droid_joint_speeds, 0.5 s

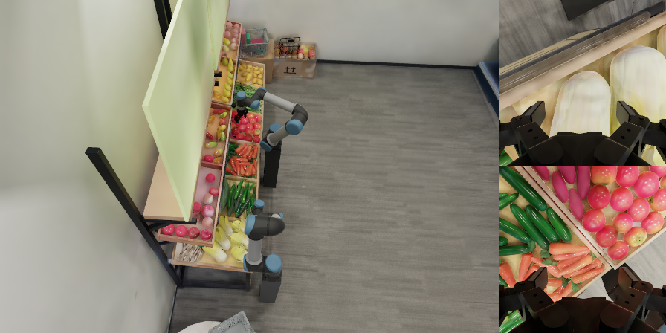R joints -206 -121 118 -87 -91 15, 303 -603 615, 0 -1 -100, -66 -75 1, 85. L joints -271 -76 134 -127 -78 110, 177 272 300, 22 33 -92, 35 85 38, 85. Camera 146 1296 2679, 2 -56 -83, -100 -5 1

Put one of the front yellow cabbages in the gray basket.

[0.00, 0.00, 0.00, 0.00, 0.00, 0.00, 0.00, 0.01, 0.03, 0.02, -0.05, 0.00, 0.01, 0.00]
